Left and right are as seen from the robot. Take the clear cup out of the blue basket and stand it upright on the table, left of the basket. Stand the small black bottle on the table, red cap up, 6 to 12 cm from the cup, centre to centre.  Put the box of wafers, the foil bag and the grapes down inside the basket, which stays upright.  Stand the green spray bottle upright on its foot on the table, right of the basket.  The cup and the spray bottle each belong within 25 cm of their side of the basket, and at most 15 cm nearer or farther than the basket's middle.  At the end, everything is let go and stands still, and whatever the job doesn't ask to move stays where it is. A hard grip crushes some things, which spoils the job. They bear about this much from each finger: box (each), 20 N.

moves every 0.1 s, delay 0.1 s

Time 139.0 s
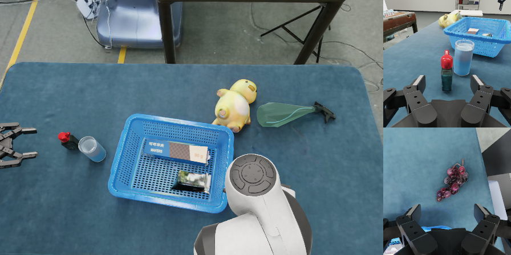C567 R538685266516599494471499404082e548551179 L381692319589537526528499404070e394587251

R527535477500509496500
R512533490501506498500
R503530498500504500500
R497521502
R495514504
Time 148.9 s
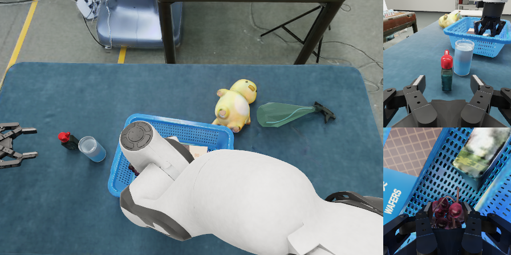C567 R473710299501600500535500406045e534571237 L381692319589537526528499404070e394587251

hold
hold
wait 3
R499499500500500501514
R500499500500500501514
R500499500500500501514
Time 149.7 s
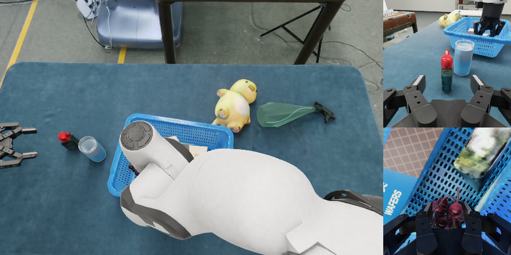C567 R473711299500600500535500406048e534571237 L381692319589537526528499404070e394587251

R500499499499500500508
R501499498
R502500498
R502500497
R502500497
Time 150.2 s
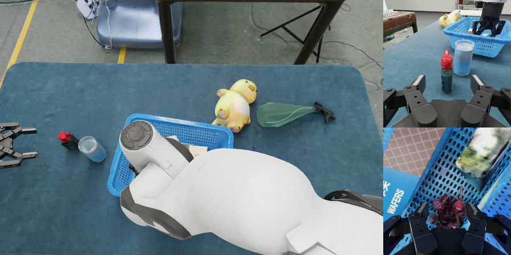C567 R473710300500600501535501406059e534571237 L381692319589537526528499404070e394587251

R502500497
R502500497
R502500497
R501490498
R501480499
R505459502
R511440505501500500500
R529428513501500501511
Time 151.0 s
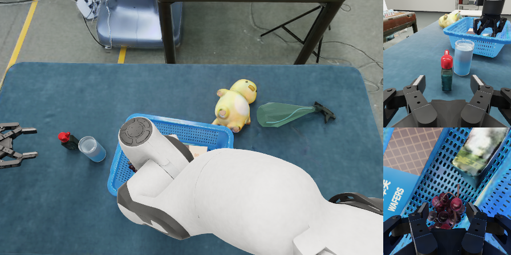C567 R473706299500600498534499406059e536569235 L381692319589537526528499404070e394587251

R546423519501501502511
R567434525501501503508
R580447527500501503500
R588464528500502503500
R589476528499502503500
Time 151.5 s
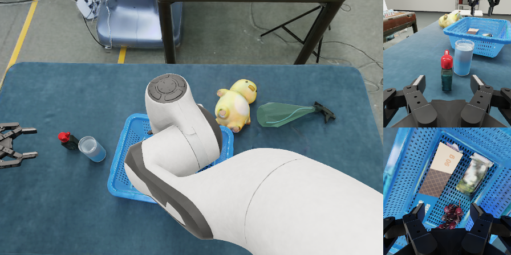C567 R490682310495600498531500405070e544560224 L381692319589537526528499404070e394587251

R588485529499502504500
R586490530499502504500
R584492533499502504500
R583493536499502504500
R581495539499502505500
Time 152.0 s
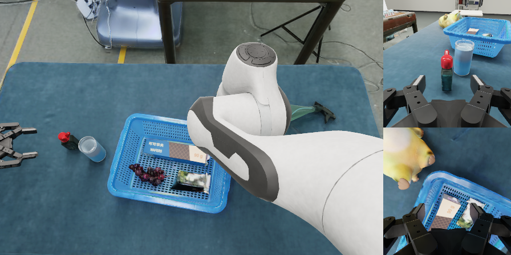C567 R524677322490599497527499404070e553558222 L381692319589537526528499404070e394587251

R580499542499502505500
R580503544499502506500
R581505546499502506500
R581507547499502506500
R582509548499502506500
